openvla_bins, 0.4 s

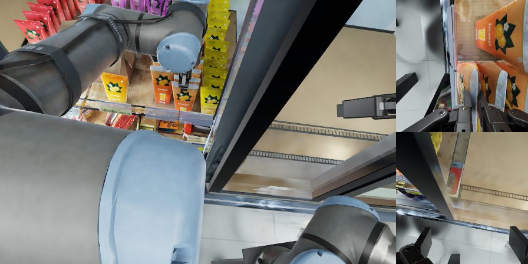R 282 -38 430, -13 -2 99, 99 -6 13, 87. L -41 -141 769, -10 46 88, 9 -88 47, 10. Camera 1007, 11 -46 -88

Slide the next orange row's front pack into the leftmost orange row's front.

128 128 128 128 128 128 255 84 122 127 128 127 125 0
